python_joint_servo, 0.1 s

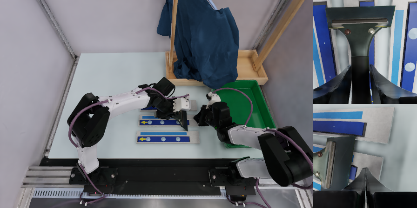R joints 18 79 18 26 -9 22, 284 -169 40, 72 40 -57, 19 -90 -39, 0. L joints -46 110 78 -31 20 41, 276 -30 75, 4 -54 -84, -100 0 -5, 28. Camera -126 11 858, 51 2 -86, 1 -100 -2
right.servo_j([0.318, 1.378, 0.307, 0.450, -0.151, 0.383])
right.gripper.move(0.000)
left.servo_j([-0.800, 1.928, 1.361, -0.549, 0.350, 0.711])
left.gripper.move(0.028)

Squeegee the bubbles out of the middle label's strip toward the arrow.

right.servo_j([0.318, 1.383, 0.313, 0.441, -0.151, 0.386])
left.servo_j([-0.802, 1.905, 1.350, -0.532, 0.347, 0.700])
left.gripper.move(0.000)
